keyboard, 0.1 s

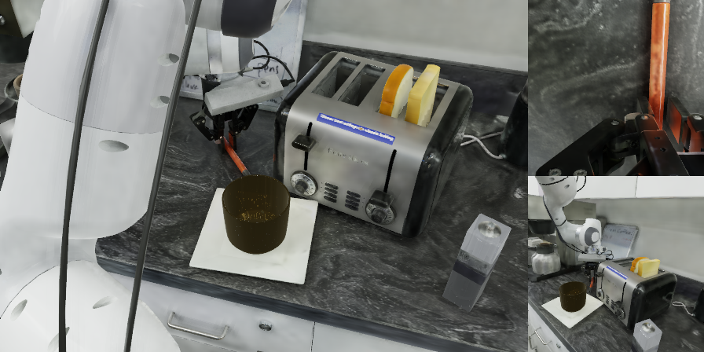R -71 686 840, 2 100 -3, -90 1 -44, 20. Camera 700, 0 68 74, 100 0 0

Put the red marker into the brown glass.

> x20
